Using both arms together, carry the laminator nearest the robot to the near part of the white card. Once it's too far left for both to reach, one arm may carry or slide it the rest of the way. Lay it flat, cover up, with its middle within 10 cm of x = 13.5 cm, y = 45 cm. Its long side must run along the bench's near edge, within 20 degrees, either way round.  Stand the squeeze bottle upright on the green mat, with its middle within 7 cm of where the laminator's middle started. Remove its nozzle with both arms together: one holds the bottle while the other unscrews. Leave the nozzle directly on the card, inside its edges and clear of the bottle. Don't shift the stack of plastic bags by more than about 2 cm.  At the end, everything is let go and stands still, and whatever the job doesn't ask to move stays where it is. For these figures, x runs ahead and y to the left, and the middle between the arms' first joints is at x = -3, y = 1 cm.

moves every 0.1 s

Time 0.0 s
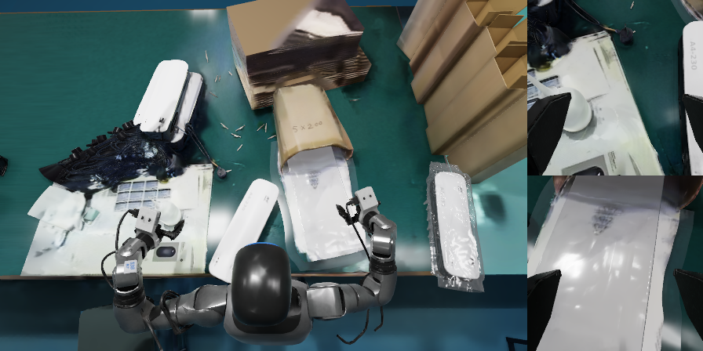C565 R566711327469563571592502538082e575697259 L428692311528559575594497467082e419684243

R487506495501498499460 L504509496499506501460
R474511490503496498460 L507518492499512502460
R472510489503495497460 L506518493499512503460
R472508489504495496460 L508516494500514504460
R469510488504494497471 L509519493500515504465
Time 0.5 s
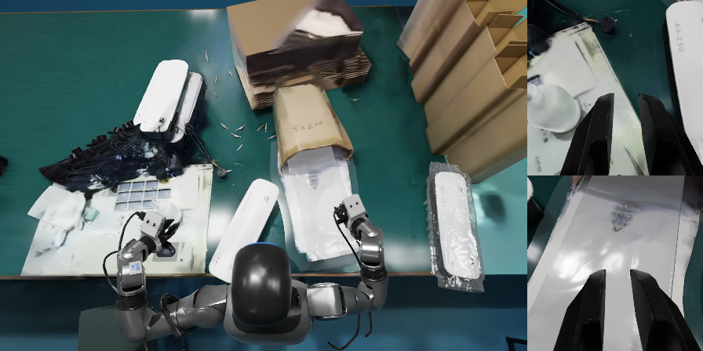C565 R557715322467561572590498543012e572703256 L431698308539561569588496453009e420685239

R470511488503494498489 L507519492500513504483
R469511488503494497500 L508519492500514504500
R467513487504494497500 L510521491499516503500
R470513488503494497500e493507485 L508519492499514503500
R470511490504494496500e495504485 L508520492499514503500
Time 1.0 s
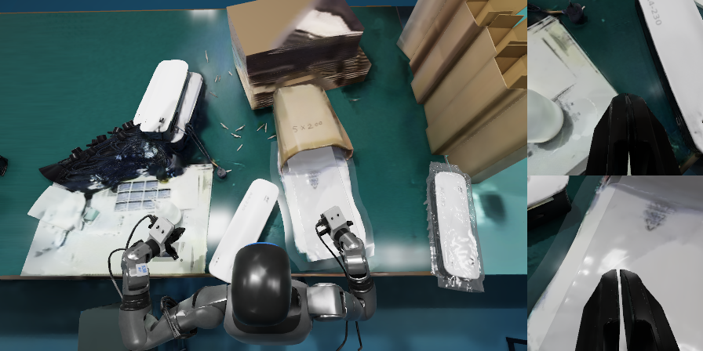C565 R545721317465559572587492549003e567709250 L435707304551563559576498435000e421687235

R463512488504492497500 L508522491499514503500
R466511488503493499500 L507520491499513503500
R466512488504493499500 L507520490499514503500
R466513488504494498500 L508522489498515503500
R467511488504494498500 L507520491498513503500
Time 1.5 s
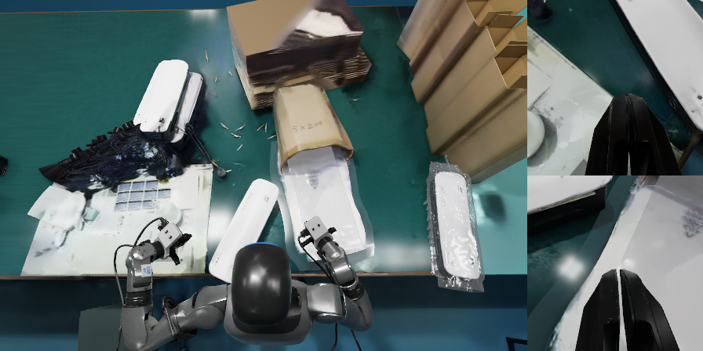C565 R532726312462557573582486555003e565710244 L439716301560566546562499421000e422688235

R465511487504493498500 L508521490498513503500
R464512486503493500500 L508520490499514502500
R465512486502493501500 L508519491499514502500
R477507490501496500500e501499503 L505512494499509502500
R481505491502497500500e501499504 L505510495499507502500
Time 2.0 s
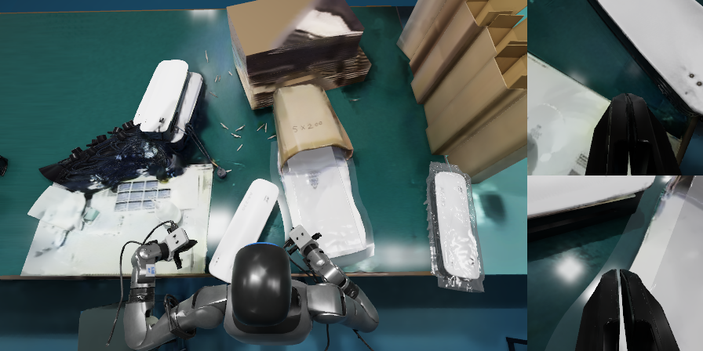C565 R521731308459556572578480560003e567708244 L442723297565568534548499412000e422689235

R481505491501496500500 L504509496500507501500
R480505491501496501500 L504509496500507501500
R484504494501497500500 L504508496500506501500
R486504494 L504506496500506502500
R488503495501498501500 L503505497500505501500
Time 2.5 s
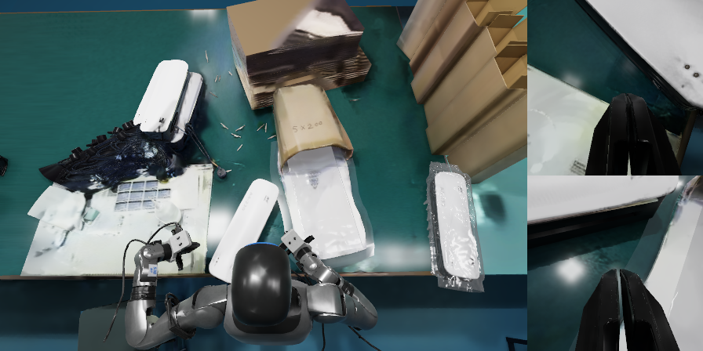C565 R516733305457555571575479562003e566709245 L443727296567569529541499409000e422690236

R489503494501498500500 L503504497500505501500
R488501495 L503504498500504501500
R488501495501497501500e500500506 L503504498500504501500
R491501496e502499505 L502503499500503501500
R493501496
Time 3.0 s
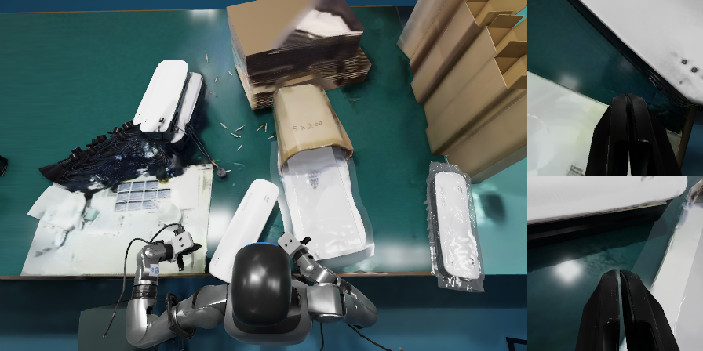C565 R513734305456554572574476563003e566709246 L444729295567569526537498407000e422690237

R493500496
R495499496
R495499496
R495499496
R496499497
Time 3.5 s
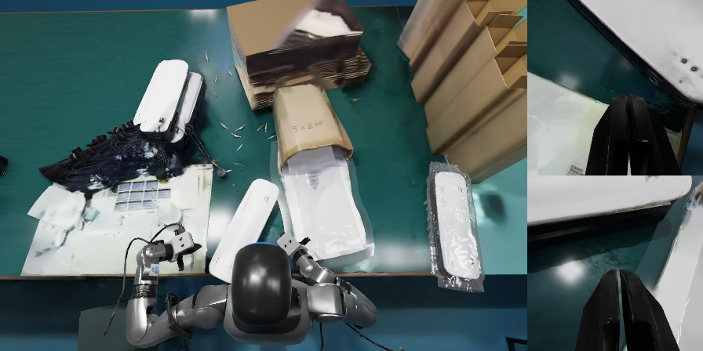C565 R513735304456554571574477563003e566709247 L444729295567570525536498407000e422690237

R497499498
R498499499
hold
hold
hold
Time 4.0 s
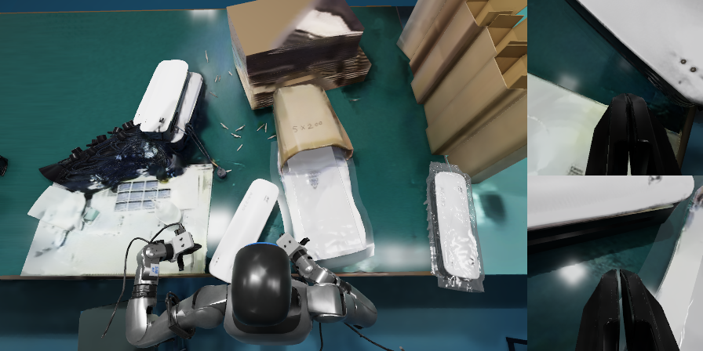C565 R512734304454554571574478564003e566709246 L444729295567570525536499407000e422690237

hold
L504509497
L508518494
L512525491
L513527490
L514527490
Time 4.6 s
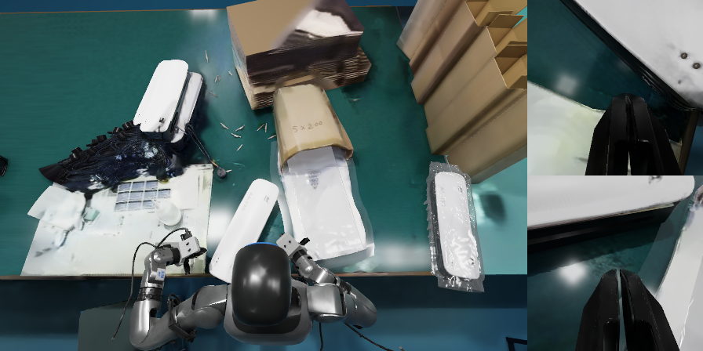C565 R512734304454554571574478564003e566709246 L448737292567570525536499407000e423693235

L514527490
L515516490
L516506489499501499500
L516499489500502497500
L514497489500502496500
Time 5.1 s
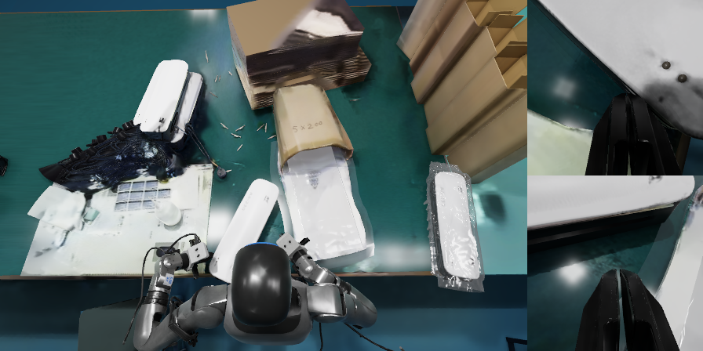C565 R512734304454554571574478564003e566709246 L454741290568569526535500406000e425695233

L518496486501504493500
L527494481501507490500
L532493478502509488500
L533492478502509488500
L514490494503510492540
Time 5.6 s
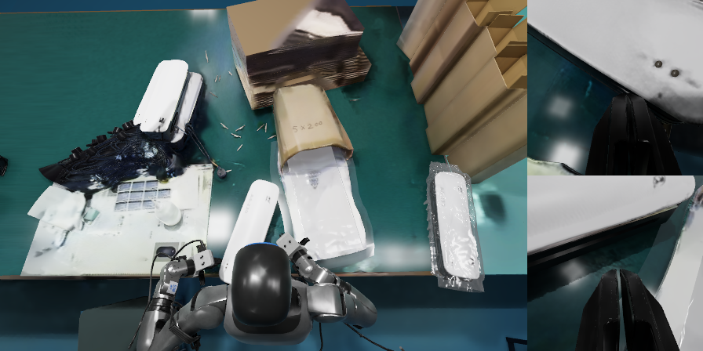C565 R512734304454554571574478564003e566709247 L462739284576561523528501404006e427696230

L495488510504510496540
L489492511502506497540
L496495519505507498534
L506497528508511500521
L511499534510514501508
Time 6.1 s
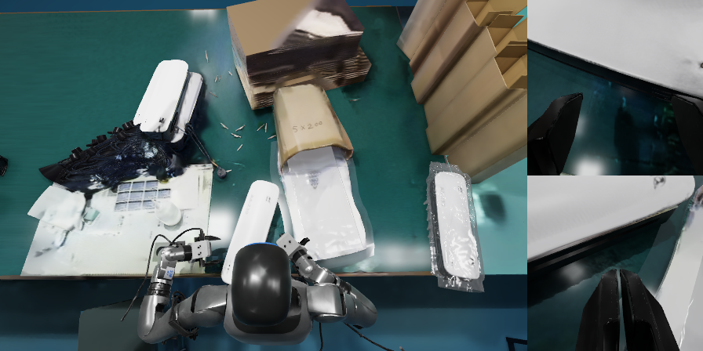C565 R512734304454554571574478564003e566709247 L461734295580557517511514402065e424699240

L510503531508515502500
L506506517503510501500
L505506514503509501500
L506505515504509501500
L507502520506509501500
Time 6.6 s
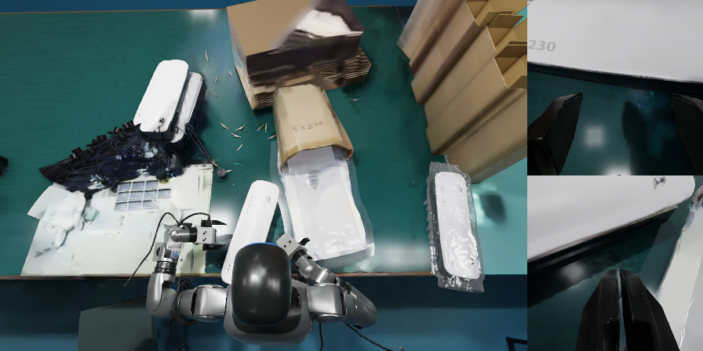C565 R512734304454554571574478564003e566709247 L465734307581558511494526404065e425704254

L504504510502506501500
L503504508501505501500e501498515
L504502509502505501500e501496515
L504501510503505500500
L505500508502504499500
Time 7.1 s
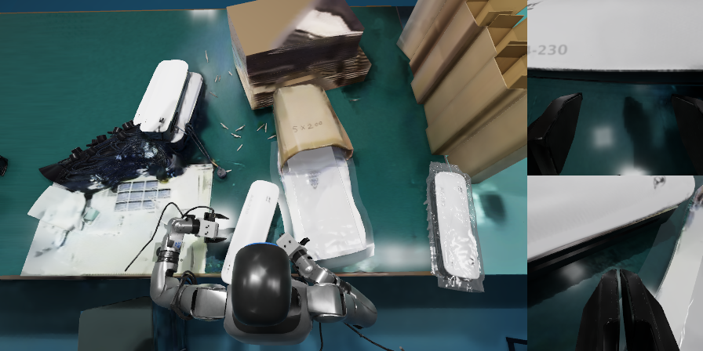C565 R512734304454554571574478564003e566709247 L466734312580559508486531406065e426704261

L504501507502504499500
L504501507502504500500
L503501507502504500500e501496512
L503500507502504500500e501494512
L503500504
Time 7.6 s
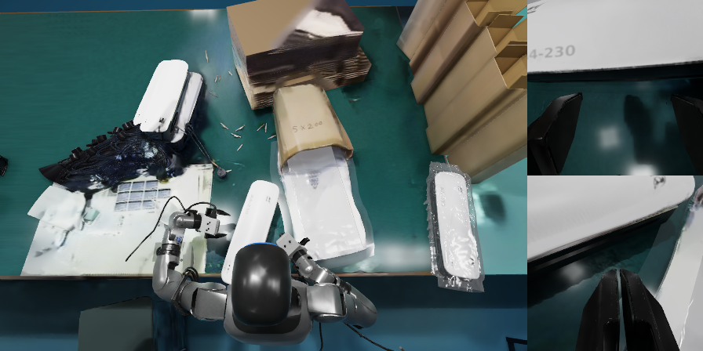C565 R512734304454554571574478564003e566709247 L466735315579561505480534408065e427704266

L504499502
L504498501
L504497502
L504497502
L502498501
